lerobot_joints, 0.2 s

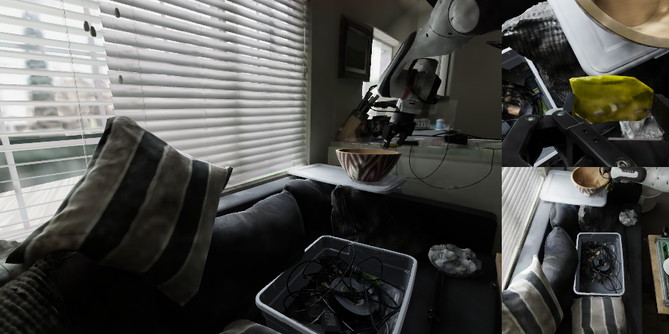R joints 15 27 -67 -113 44 140 132, 470 -490 247, 28 -23 -93, -47 -88 8, 76. Camera 211 690 392, 66 -72 -21, -74 -67 -3
{"j1.pos": 14.7, "j2.pos": 26.8, "j3.pos": -66.6, "j4.pos": -113.4, "j5.pos": 43.7, "j6.pos": 139.7, "j7.pos": 132.4, "grip.pos": 87}

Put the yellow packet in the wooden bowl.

{"j1.pos": 6.8, "j2.pos": 31.5, "j3.pos": -61.9, "j4.pos": -104.4, "j5.pos": 47.6, "j6.pos": 134.8, "j7.pos": 135.0, "grip.pos": 41}
